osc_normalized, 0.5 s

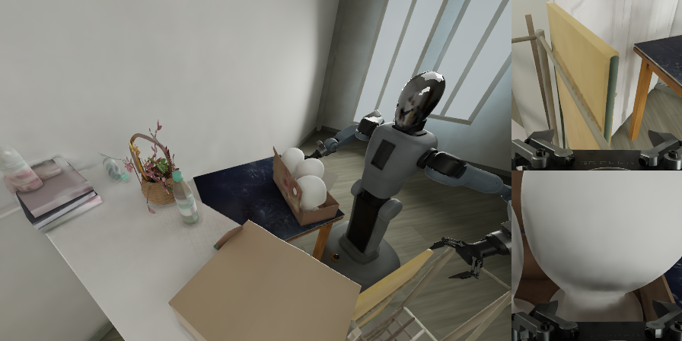R 267 -455 117, 84 -11 -53, -13 -99 0, 102. L 300 446 292, 77 -32 -56, -38 -93 0, 103. Camera 1068 534 1010, -34 -73 -59, -91 42 0

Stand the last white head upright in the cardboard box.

[-0.507, -0.092, 0.420, 0.017, 0.241, 0.202, -1.00, 0.000, 0.000, 0.000, 0.000, 0.000, 0.000, -1.00]
